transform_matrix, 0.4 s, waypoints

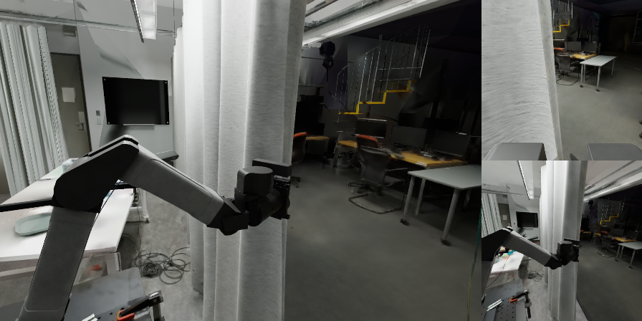R 569 15 255, 91 41 -2, 41 -91 0, 7. Camera 134 -440 534, 51 83 -25, 86 -52 3
matrix: 0.017 0.414 0.910 0.569 0.012 -0.910 0.413 0.015 1.000 0.004 -0.020 0.255; gripper: 0.007

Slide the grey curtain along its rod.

matrix: 0.019 0.444 0.896 0.580 0.000 -0.896 0.444 0.080 1.000 -0.008 -0.018 0.256; gripper: 0.000
